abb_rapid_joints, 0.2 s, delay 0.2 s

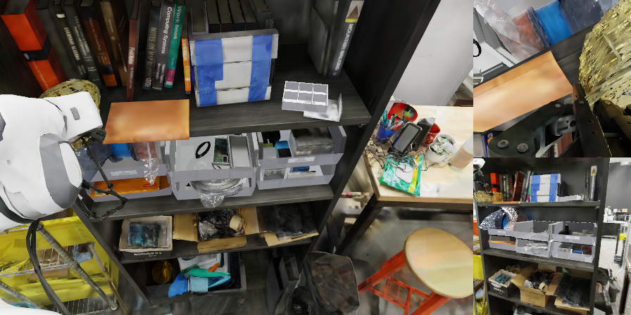R joints -23 -42 50 -109 22 127 43, 431 399 561, 69 17 -70, 13 92 36, 7. Camera -16 3 1053, 63 8 -77, 13 -99 1
MoveAbsJ [-22.9,-41.9,50.0,-108.6,21.6,126.9,42.9], vmax, fine, tool0;
g_MoveTo 7.3;

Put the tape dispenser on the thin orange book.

MoveAbsJ [-24.6,-41.4,51.0,-108.9,21.0,128.7,44.4], vmax, fine, tool0;
g_MoveTo 35.0;
